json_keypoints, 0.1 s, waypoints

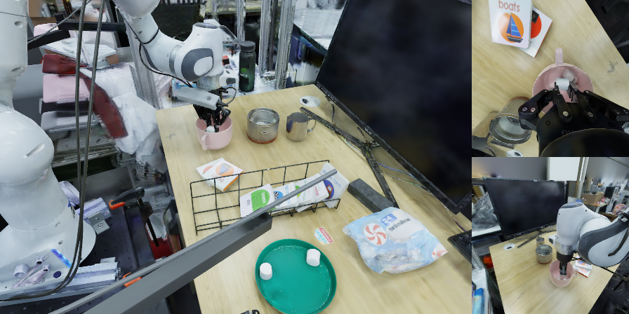R 490 260 67, -1 -1 -100, -58 81 0, 25. Camera 202 -527 667, 33 68 -66, 90 -43 0
{"arm": {"points": [491.8, 261.9, 186.6, 503.6, 242.0, 66.6, 477.2, 279.0, 66.5]}}

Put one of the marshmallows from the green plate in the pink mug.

{"arm": {"points": [497.6, 261.0, 169.6, 511.0, 242.4, 49.7, 483.9, 279.1, 49.6]}}
